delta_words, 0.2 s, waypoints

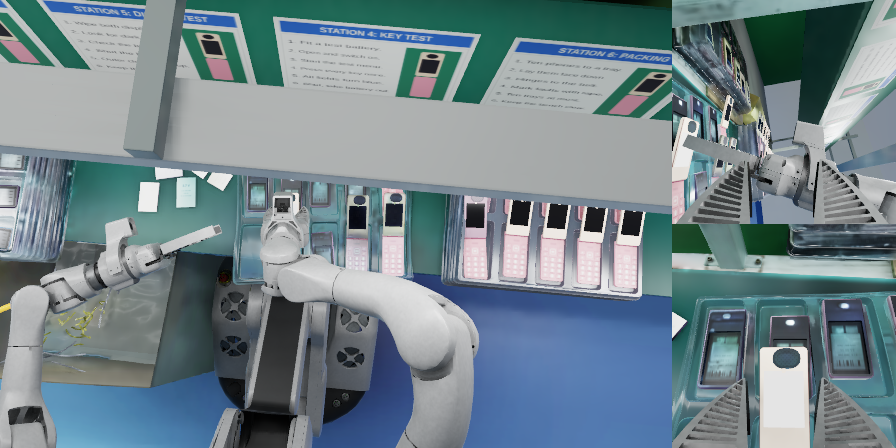R -120 1264 224, -4 89 46, 100 4 2, 65. L -269 1126 157, 93 -4 36, 3 -98 -17, 62. Camera 1328, 0 99 15, 100 0 0

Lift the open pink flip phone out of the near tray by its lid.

R down 9 away 2 tipaway 0 open 1 L right 0 tipaway 0 open 1
